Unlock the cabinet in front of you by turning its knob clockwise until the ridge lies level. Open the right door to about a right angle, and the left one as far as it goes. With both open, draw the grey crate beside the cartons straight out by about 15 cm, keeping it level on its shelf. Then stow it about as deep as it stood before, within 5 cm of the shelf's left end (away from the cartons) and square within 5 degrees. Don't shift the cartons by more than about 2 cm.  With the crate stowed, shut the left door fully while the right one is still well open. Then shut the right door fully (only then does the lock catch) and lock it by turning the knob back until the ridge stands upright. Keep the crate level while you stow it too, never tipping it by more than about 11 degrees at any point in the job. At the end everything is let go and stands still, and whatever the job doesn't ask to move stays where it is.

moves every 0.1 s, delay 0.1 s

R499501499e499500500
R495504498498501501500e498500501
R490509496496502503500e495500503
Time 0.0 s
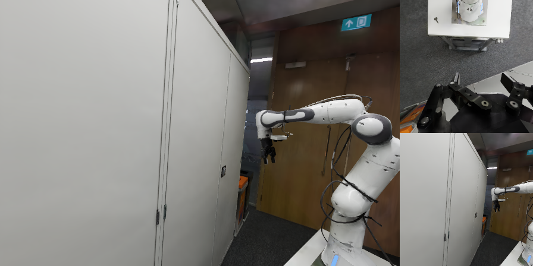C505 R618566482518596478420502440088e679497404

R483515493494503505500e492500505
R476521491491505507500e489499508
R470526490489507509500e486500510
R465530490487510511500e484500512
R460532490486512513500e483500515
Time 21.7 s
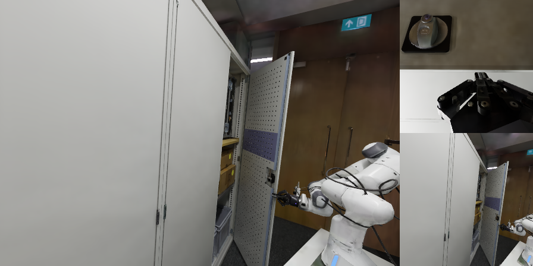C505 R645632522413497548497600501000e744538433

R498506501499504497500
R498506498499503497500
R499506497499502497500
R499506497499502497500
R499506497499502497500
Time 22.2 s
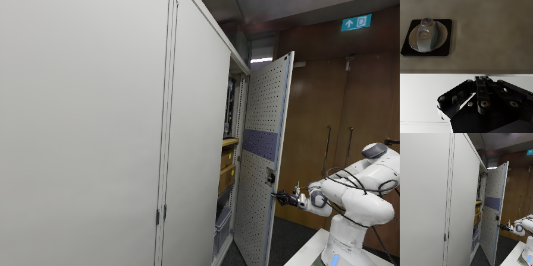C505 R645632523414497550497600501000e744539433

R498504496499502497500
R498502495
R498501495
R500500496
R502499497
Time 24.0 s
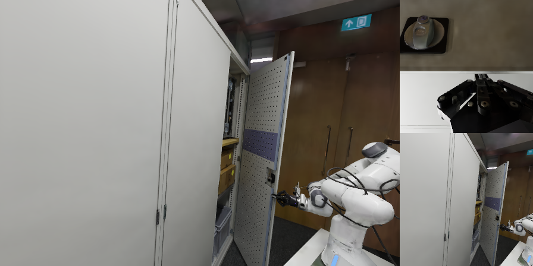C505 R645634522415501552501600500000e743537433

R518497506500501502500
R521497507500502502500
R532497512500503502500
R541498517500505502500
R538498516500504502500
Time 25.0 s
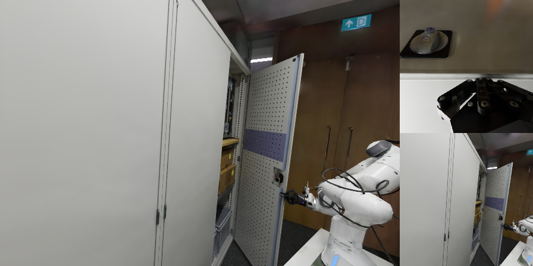C505 R667633530421501562501600500000e743534427

R547501520500502502500
R547501521500502502500
R546501522500502502500
R545501522499501502500
R543502524499502502500
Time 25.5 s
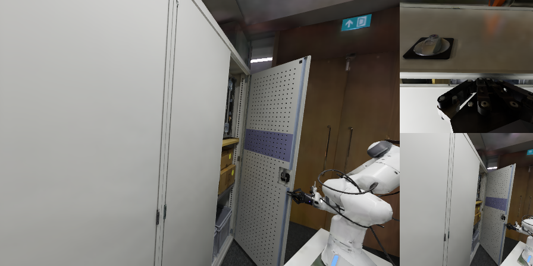C505 R684632537425501567502600501000e744534425

R542503525499502502500
R541505526499502502500
R540507527499503502500
R539509529499503503500
R538510530499504503500
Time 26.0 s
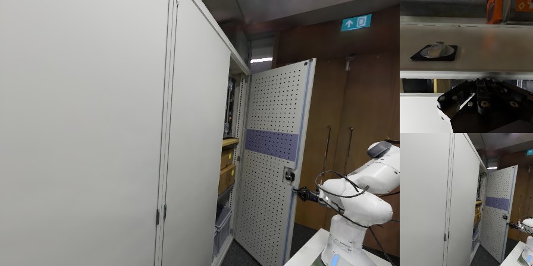C505 R701630546430501572502600500000e744535426

R537511532500504504500
R537513534500505504500
R538514536500506504500
R538514538499506504500
R538515540499507504500
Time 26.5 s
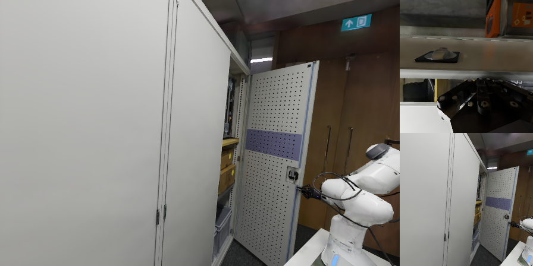C505 R715629556435501576503600501000e745538428

R538516540498507504500
R538517542498508504500
R537519543498508503500
R536521543497507503500
R535523545497507503500
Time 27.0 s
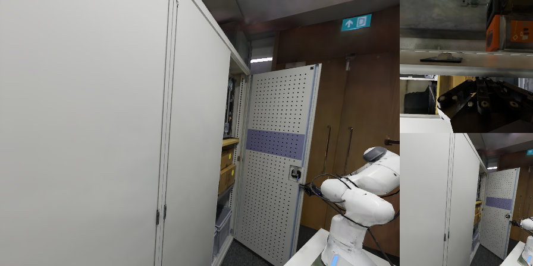C505 R729627568442499582502600503000e747543433

R535524545497506503500
R534525545497506503500
R534527545496506502500
R535528546496506502500
R527529535496505502500
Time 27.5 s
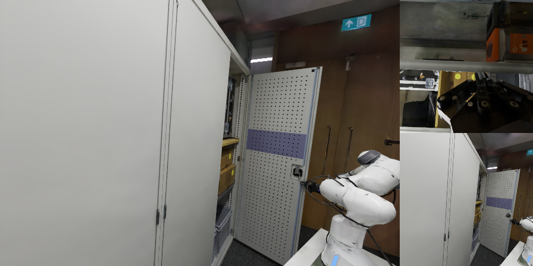C505 R741626581448498585502600503000e747549440

R522530530496504503500
R518531525496504503500
R516532521496504502500
R515532519495504502500
R498527506495500502500
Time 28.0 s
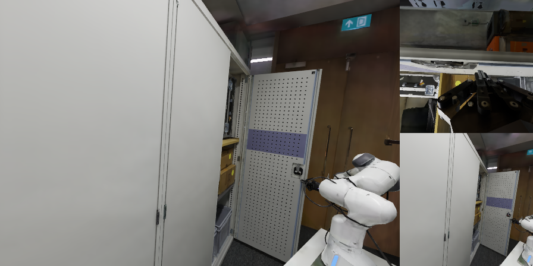C505 R748626591451497587501600504000e746555445

R483523494495495502500
R470519483495492502500
R460515475495489501500
R454512469495487500500
R453509465494487500500
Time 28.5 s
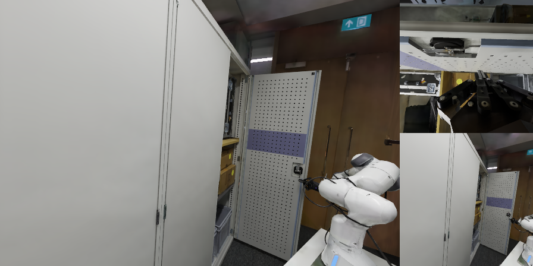C505 R742625591447496585499600505000e745554446

R452507464494487499500
R452505465494487499500
R452505466495487499500
R451504469495487499500
R450504472495487499500
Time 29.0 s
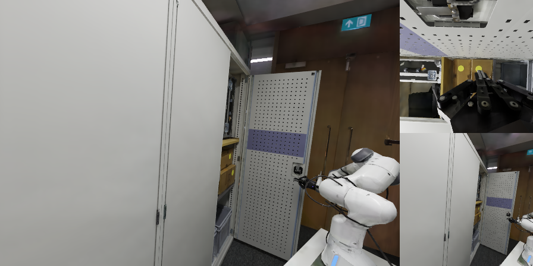C505 R725620584436496577499600504000e743546445

R451504475495487499500
R451503477495488499500
R451503479495488499500
R451503481495488499500
R450503482495488499500
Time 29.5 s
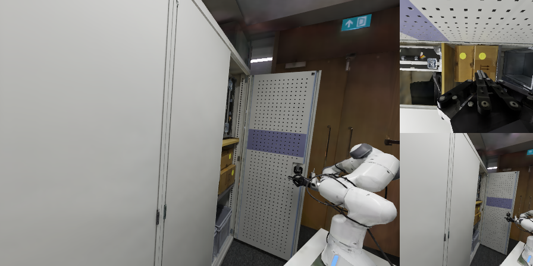C505 R708615579427496569499600504000e740540445

R450502483495488499500
R451502484495488499500
R452501484495488498500
R452501484495488498500
R453501484495488498500
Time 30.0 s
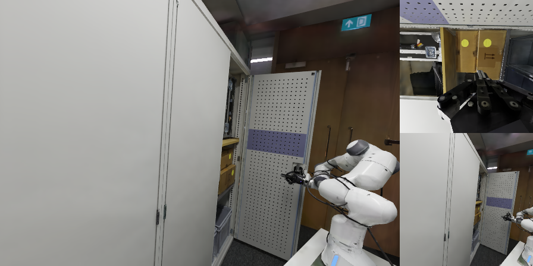C505 R689610577420496560498600504000e735535446

R453500485496488498500
R454500485496488498500
R455500486496488498500
R455499486496488498500
R455499486496488498500
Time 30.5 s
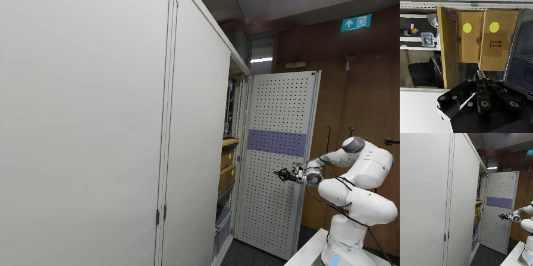C505 R671605574413497549498600504000e730531449

R455499486496488498500
R456499486496489498500
R456498487496489498500
R457498487496489498500
R457498488496489498500
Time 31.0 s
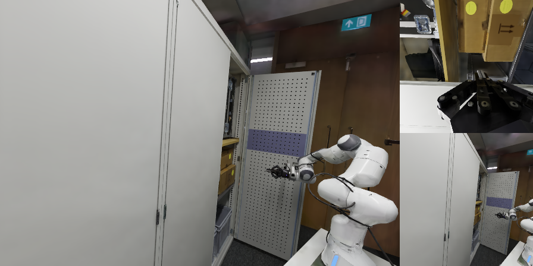C505 R653600572408497539498600503000e725529452

R457498488497488498500
R458498489497488497500
R458498490497489497500
R459496492497489498500
R460496494497489498500
